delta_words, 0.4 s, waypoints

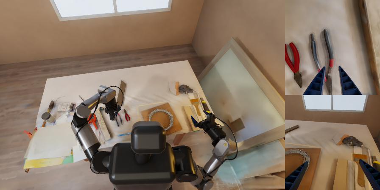R 393 988 503, -37 27 89, 92 -3 39, 101. L -252 1116 563, 5 98 -20, -97 0 -23, 25. Camera 1177, -1 82 57, 100 2 0

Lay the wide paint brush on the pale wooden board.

R right 4 down 97 away 97 tipnear 25 cw 6 open 1 L right 0 tipaway 0 open 1
